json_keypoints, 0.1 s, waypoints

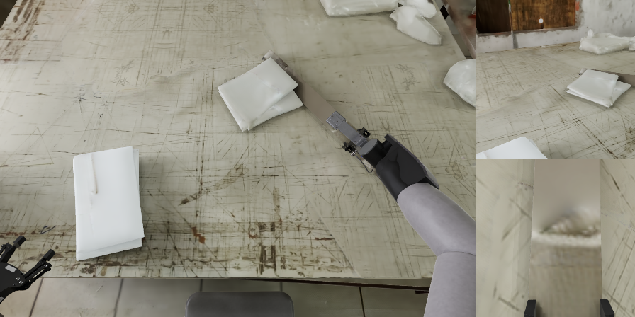R 686 -404 49, 66 -15 -73, 47 -67 57, 55. L 261 428 290, 90 -36 -25, -37 -93 0, 70. Camera 157 5 884, 47 0 -88, 0 -100 0
{"right": {"points": [607.1, -385.4, 136.7, 668.6, -378.9, 27.3, 704.1, -429.1, 69.8]}, "left": {"points": [153.3, 471.4, 319.4, 244.4, 386.4, 289.4, 278.0, 470.3, 289.6]}}

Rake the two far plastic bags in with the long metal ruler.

{"right": {"points": [609.8, -378.5, 138.7, 681.2, -371.9, 40.9, 701.3, -391.0, 60.2]}}
